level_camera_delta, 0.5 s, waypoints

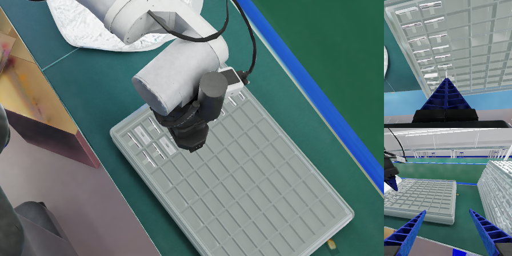R 54 944 -2, 64 30 71, 74 2 -68, 103. L -24 997 300, 0 100 0, 49 0 -87, 2. Camera 1105, 0 96 30, 100 0 0

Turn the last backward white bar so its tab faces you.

L502499503500618499498
